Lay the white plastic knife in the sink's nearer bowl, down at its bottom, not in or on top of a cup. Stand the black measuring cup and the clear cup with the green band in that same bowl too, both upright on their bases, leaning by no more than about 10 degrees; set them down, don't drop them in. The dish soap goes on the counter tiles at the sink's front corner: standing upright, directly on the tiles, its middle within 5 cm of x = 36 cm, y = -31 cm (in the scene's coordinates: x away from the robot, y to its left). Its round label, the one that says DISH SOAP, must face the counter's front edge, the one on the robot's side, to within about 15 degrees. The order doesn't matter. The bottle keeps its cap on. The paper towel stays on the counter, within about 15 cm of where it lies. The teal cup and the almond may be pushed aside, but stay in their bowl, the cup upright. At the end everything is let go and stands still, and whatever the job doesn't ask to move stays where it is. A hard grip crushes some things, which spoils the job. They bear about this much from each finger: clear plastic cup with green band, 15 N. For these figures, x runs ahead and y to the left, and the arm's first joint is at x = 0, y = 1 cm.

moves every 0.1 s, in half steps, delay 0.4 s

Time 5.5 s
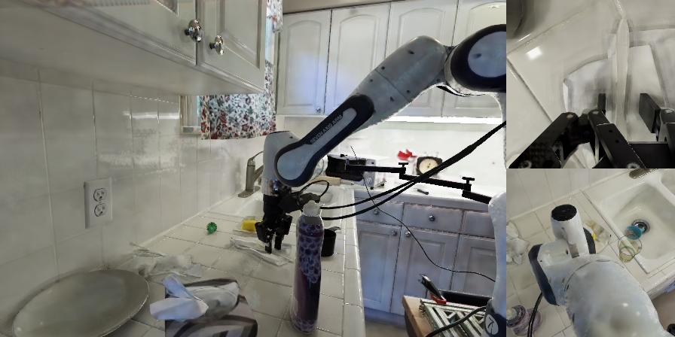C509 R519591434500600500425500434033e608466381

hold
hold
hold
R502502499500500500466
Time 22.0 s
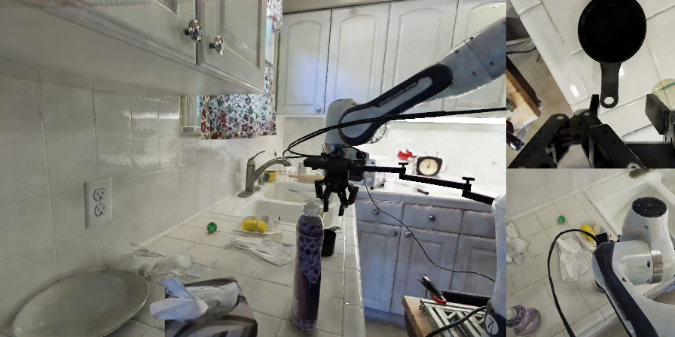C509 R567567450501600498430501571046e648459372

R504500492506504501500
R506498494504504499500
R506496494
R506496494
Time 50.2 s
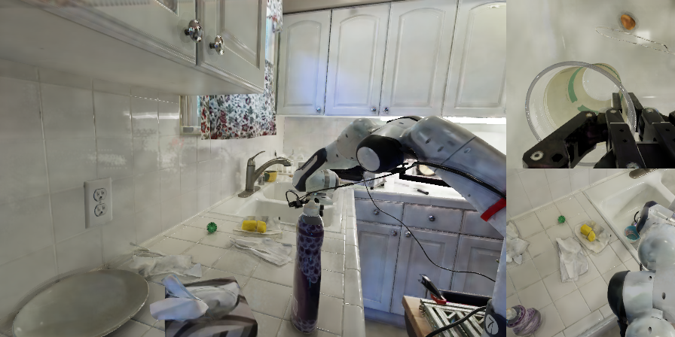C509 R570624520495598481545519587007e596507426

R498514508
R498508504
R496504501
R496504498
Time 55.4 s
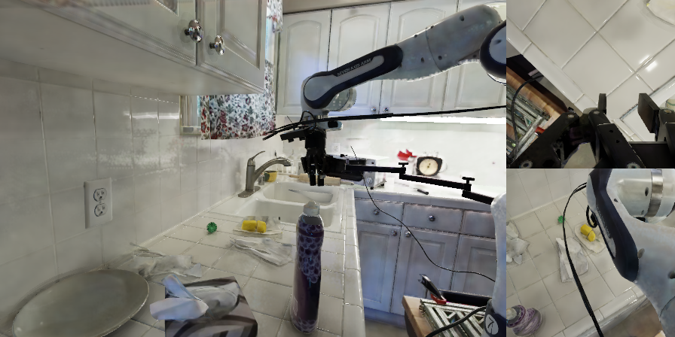C509 R555544459507599485456516588032e630460380

R493438418509450506539
R490462420511454505530
R486480418511454505521
R481494417509454503513
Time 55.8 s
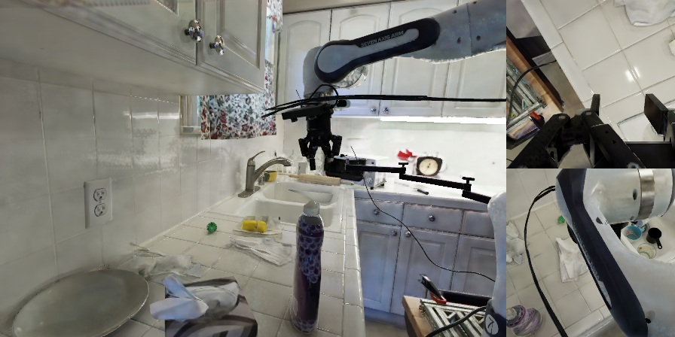C509 R552529443507599490432512573048e641459374

R478500416509456503500
R474502418509456506500
R471502421510456508500
R467502421509456511500
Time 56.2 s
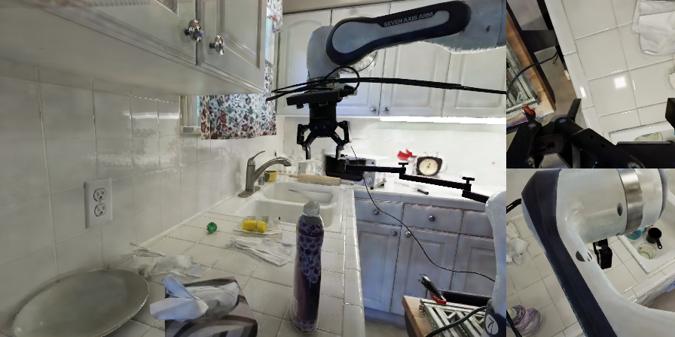C509 R550523429506600493418509557081e648459370

R462502422509456511500
R461502420508456512500
R458502420508458512500
R457502418506460513500
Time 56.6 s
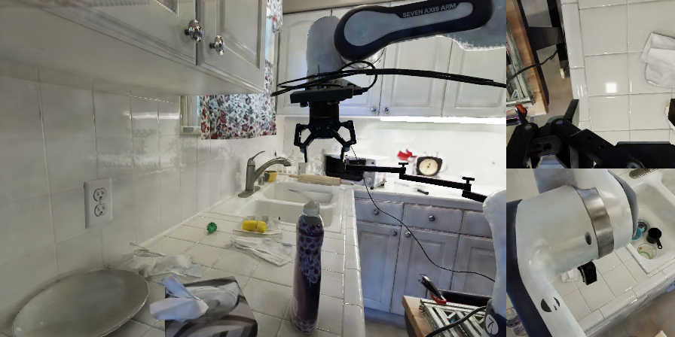C509 R547523415507600494409509540083e652459368

R456502416505460511500
R455504415503464512500
R454504413502466511500
R453506411502470511500
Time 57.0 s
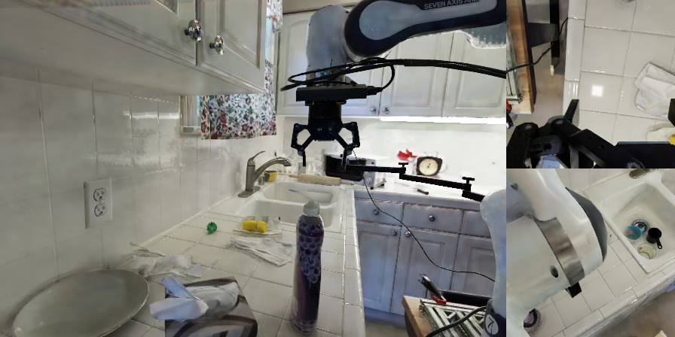C509 R543524401506600498403506522083e655460367

R453506411501474509500
R452508417501478509500
R453508426502482506500
R454508439502486506500
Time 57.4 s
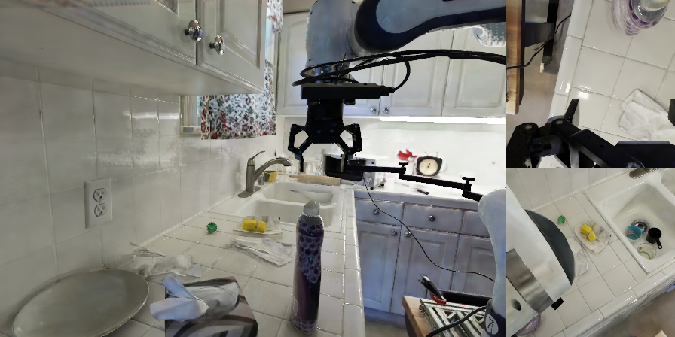C509 R539525388504600499400504507083e655460367

R455510451502492506500
R458510458502494506500
R459508465502498506500
R462508468
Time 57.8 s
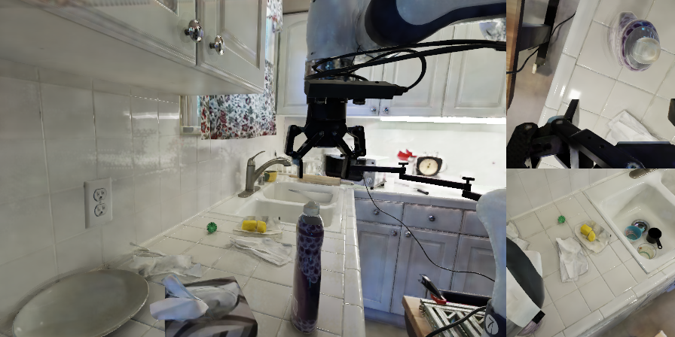C509 R536526375503600499400503497083e654460366

R462506472
R464504476
R467506479
R467508479
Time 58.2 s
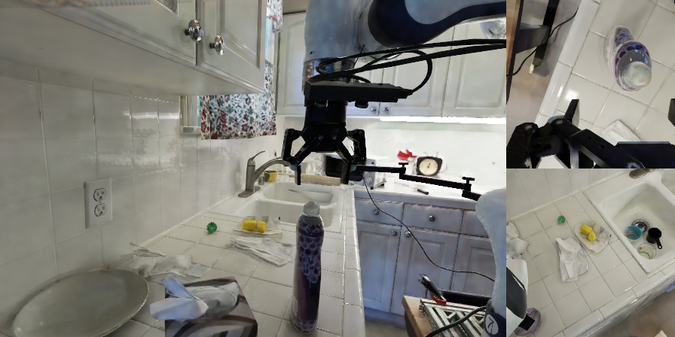C509 R534528369503600500400503493083e653459366

R466510482
R468510485
R471506488
R472504490
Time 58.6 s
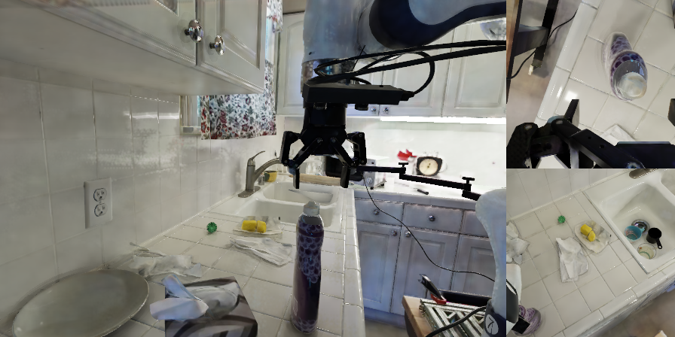C509 R533529367503600500400503494083e652459366

R473502492
R474500491499498506500
R474500491499498506500
R478500493
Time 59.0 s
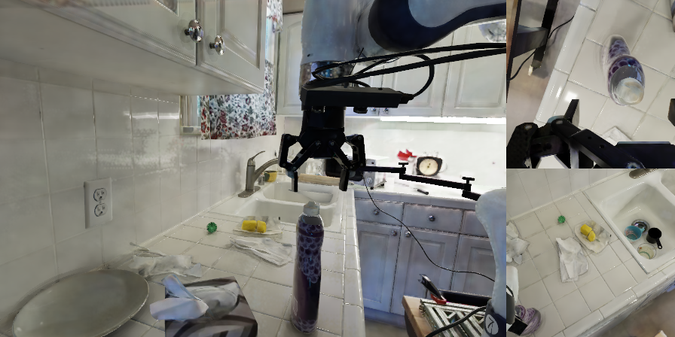C509 R532530366503600500400503494083e651459366

R483500497
R490498499
R494496502
R497496502
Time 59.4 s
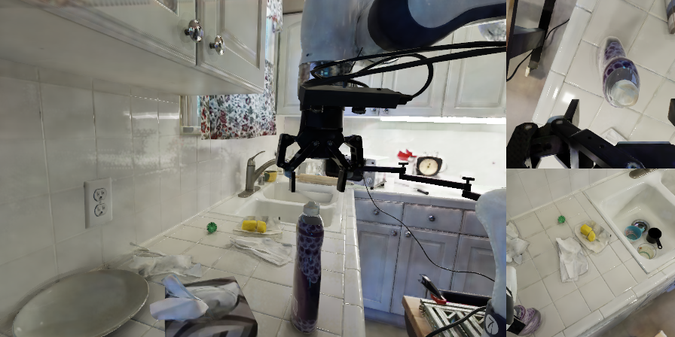C509 R530530365501600500400501493083e650459365

R499496503
hold
hold
hold
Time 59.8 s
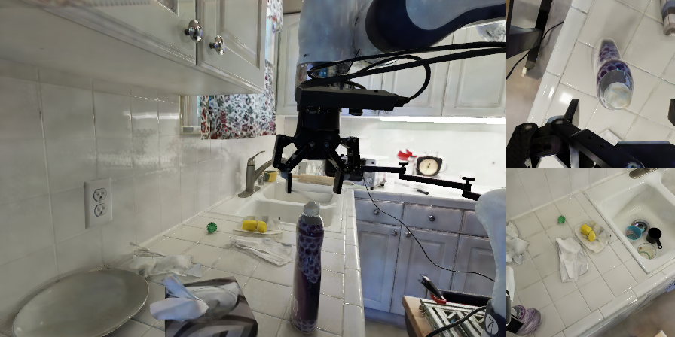C509 R529531364500600500400500493083e649459365

R504500502
R504500502
R504500502
R504500502
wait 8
